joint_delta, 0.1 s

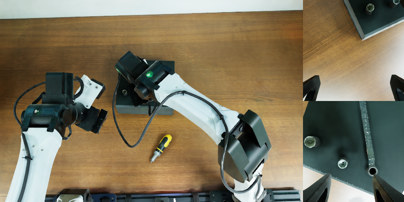R joints 45 116 99 -59 8 24, 339 48 135, 28 9 -96, 33 -94 1, 52. L joints -2 70 59 -57 11 24, 269 208 179, 35 -20 -92, -48 -88 1, 90. Camera 28 29 896, 35 0 -94, -3 -100 -1

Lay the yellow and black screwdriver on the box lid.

R572397386474586809501 L500500500500500500501
